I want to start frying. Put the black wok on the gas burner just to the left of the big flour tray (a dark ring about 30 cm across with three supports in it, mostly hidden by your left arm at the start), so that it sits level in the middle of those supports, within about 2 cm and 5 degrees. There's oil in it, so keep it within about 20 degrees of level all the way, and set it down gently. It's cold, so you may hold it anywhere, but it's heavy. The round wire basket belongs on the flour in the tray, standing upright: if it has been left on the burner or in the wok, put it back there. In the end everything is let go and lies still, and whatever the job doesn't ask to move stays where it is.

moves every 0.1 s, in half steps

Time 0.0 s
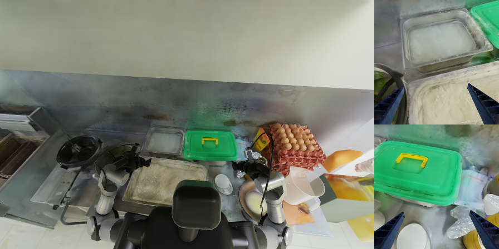C547 R585721378482558580597498523104e608724281 L428726386526559576594501467103e393726290

R507504485498506506495
R516508471495512510495
R525514452491518517486
R530516442491520521488e512498435
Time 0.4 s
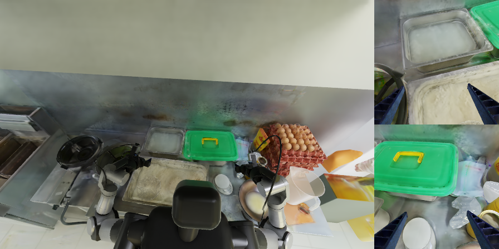C547 R589723371484559579599509514092e607725277 L428726386526559576594501467103e393726290

R523512458495514514494e518488439
R527514458493516513488
R528516446491520519489
R525512456493516515494
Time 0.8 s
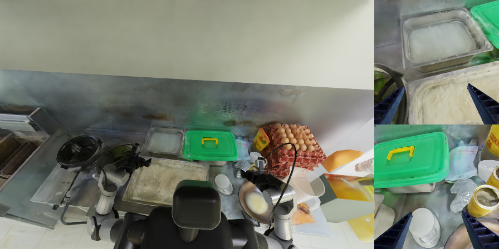C547 R594726361486562577598521501079e608725265 L428726386526559576594501467103e393726290

R525512456493518515488e502490442
R530516444491522521488e501488428
R529516454493516515493
R527514456495516514487
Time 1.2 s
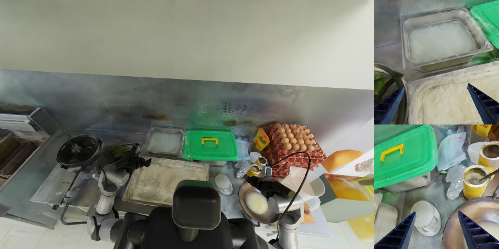C547 R599729351488564576594533487065e607724255 L428726386526559576594501467103e393726290

R528516444491522519488
R525512454493518515494e496484444
R525514456493516515488e494480440
R532522444489520519489
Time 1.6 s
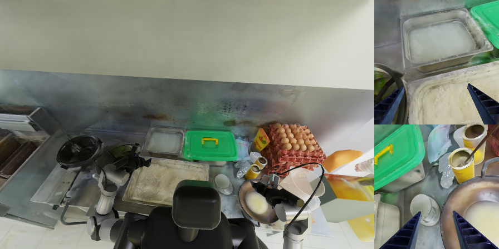C547 R604732341490567573586543473049e605723244 L428726386526559576594501467103e393726290

R527518454493518517494
R525518456493518517500
R528524446491520521500e478484445
R527522454493518517500e482478445
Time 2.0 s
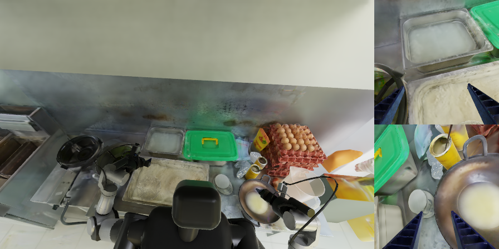C547 R609736331490570571576552460046e600723236 L428726386526559576594501467103e393726290

R527526452491518515500
R526528448491520519500
R527526454493518517500
R527526454493518517500e479486463
